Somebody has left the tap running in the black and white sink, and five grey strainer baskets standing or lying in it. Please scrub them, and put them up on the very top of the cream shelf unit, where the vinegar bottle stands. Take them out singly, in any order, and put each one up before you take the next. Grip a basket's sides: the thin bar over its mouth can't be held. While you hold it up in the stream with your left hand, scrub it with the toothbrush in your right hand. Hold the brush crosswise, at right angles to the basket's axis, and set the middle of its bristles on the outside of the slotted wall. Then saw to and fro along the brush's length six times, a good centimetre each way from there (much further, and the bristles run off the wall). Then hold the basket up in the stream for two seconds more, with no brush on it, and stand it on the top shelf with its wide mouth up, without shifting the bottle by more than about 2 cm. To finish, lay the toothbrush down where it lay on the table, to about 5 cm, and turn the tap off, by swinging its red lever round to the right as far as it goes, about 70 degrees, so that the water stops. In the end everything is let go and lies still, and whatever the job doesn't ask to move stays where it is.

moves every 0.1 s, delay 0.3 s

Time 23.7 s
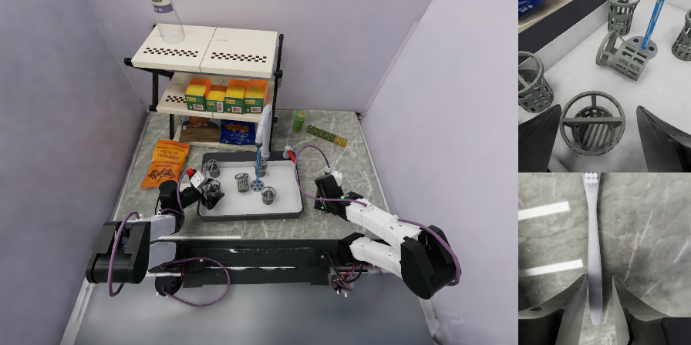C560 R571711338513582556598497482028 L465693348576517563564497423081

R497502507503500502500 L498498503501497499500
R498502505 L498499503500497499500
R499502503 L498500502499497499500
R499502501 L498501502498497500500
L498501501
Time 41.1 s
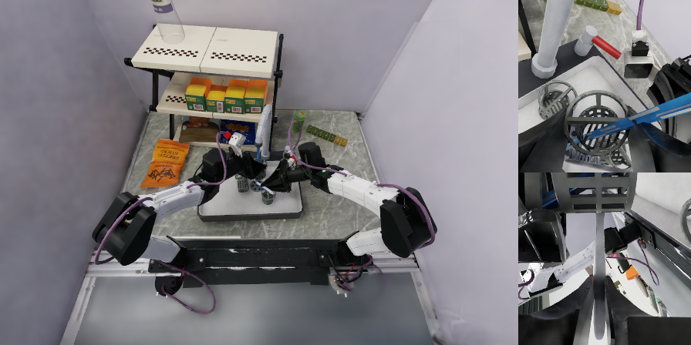C560 R507670337409540505536586465013 L506669361576519562562453438056

R512491481505501503490
R510495485504501502490
R506501490
R499507500499501499490
R495511507497501498490
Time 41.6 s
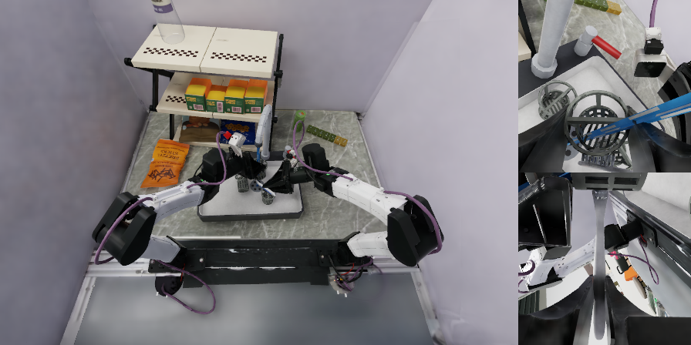C560 R509666334408538507534589468013 L506669361576519562562453438056

R495511507497501498490
R496507506
R498499503
R498496502
R498496502
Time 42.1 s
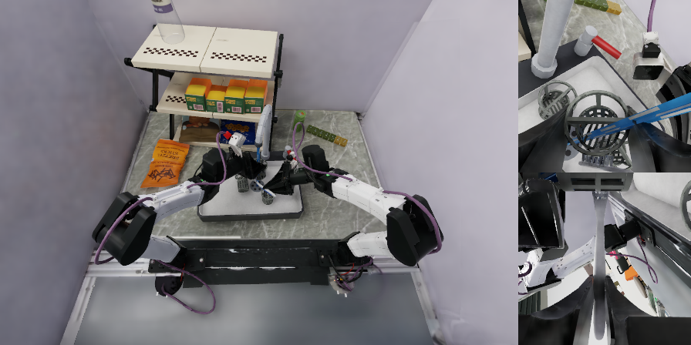C560 R509669334408540506535587466013 L506669361576519562562453438056

R498496502
R498496502
R498497502
R498497501
R498497501
R499497501
R499497501
R500498501
R499498500
hold
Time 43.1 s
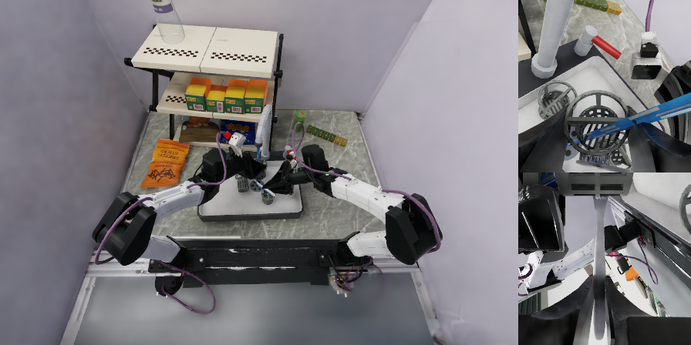C560 R509669335408539506535587466013 L506669361576519562562453438056

hold
hold
R497498493
R492496486
R503486470
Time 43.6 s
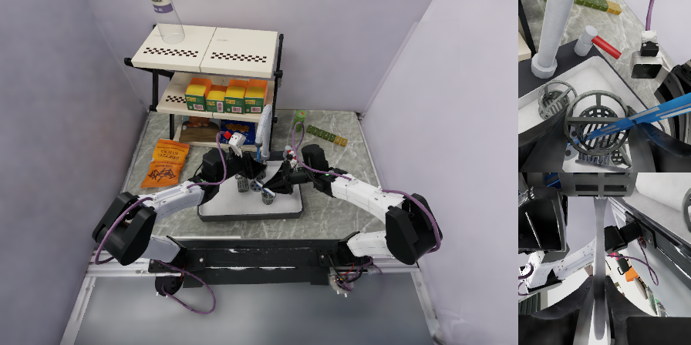C560 R509669335408539507535588467013 L506669361576519562562453438056

R516480456
R527483449496500498490
R529493448492499496490
R522499457492497496490 L498503501
R517506467491497495490 L498503502
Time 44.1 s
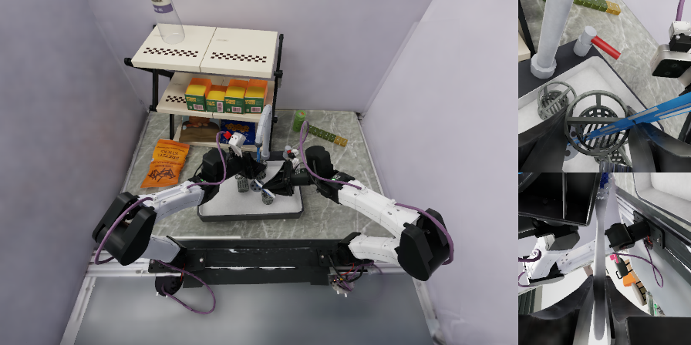C560 R510659329407535512531591473013 L507669361577518561561452437056

R512515476489498494490 L498502502
R509521480488498492490 L498501502
R506522485488498493490 L499499502
R504522488489497493490 L500498501
R502522491490497494490
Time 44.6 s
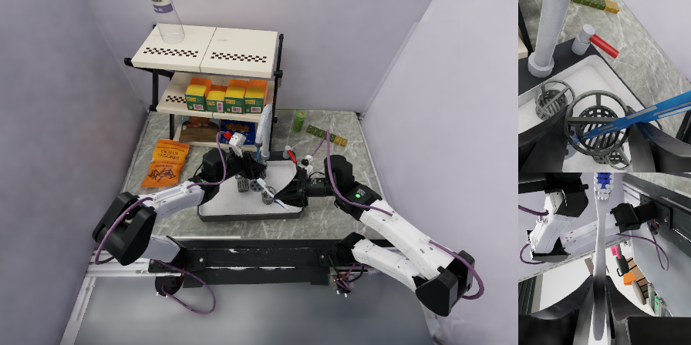C560 R517651317406532514528593475013 L507669361577520561562452438056

R502520492491497495490
R501519492491497495490
R501519492491497495490
R501518493492497496490
R501514493494498497490
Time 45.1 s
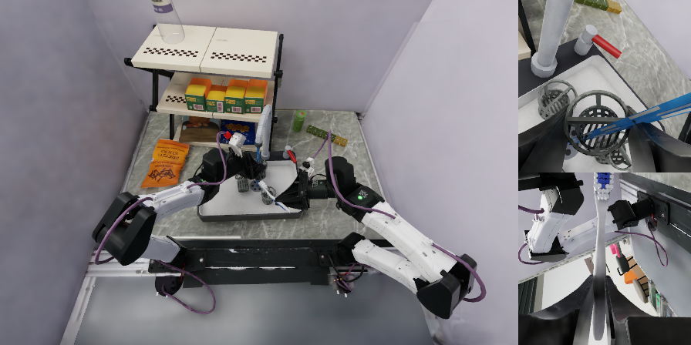C560 R517651316407534513530592473013 L506670361576520562563453438056

R501510494496498498490
R501503496
R500499498
R500498500
R500498500
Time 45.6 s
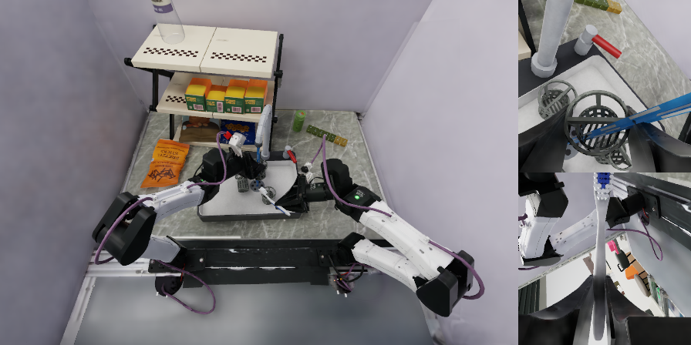C560 R518656314408539509535588467013 L506670361576520562563453438056

hold
R500498501
hold
L494493503
L487487506
L471471512
L457454517
L455436519504501500490
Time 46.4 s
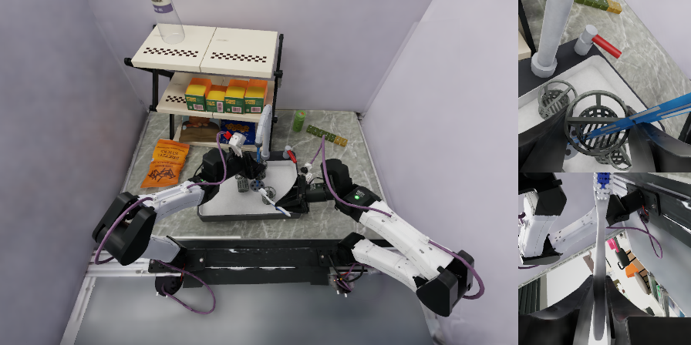C560 R518657313408539508535588466013 L506670361576520562563453438056

L460430516506501502490
L475431511507500504490
L484435510508498506490
L491434512510494507490
L493432515512490508490
